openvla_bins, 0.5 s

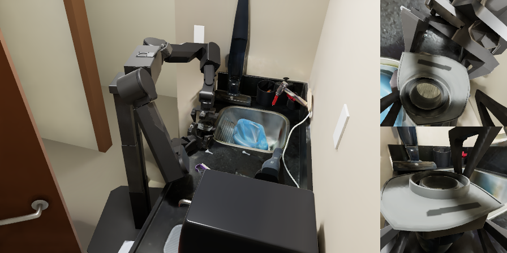R 85 39 1556, 72 -36 60, 69 39 -60, 87. L 76 -15 1544, -7 88 47, -97 -17 18, 99. Base. Camera 959, 0 -83 -56

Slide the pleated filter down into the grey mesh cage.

127 128 126 128 126 132 229 126 124 126 131 124 131 255 128 128 128
